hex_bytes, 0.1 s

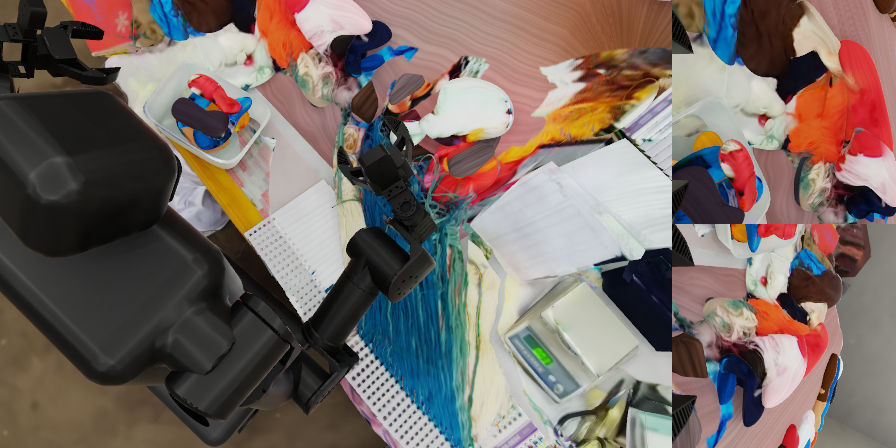R 49 841 409, -37 34 86, 82 -31 48, 94. L -474 885 611, 70 60 38, 46 2 -89, 94. Camera 1116, 0 97 25, 100 0 0

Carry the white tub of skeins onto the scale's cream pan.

93578A9638E281569F000800800800800800800000
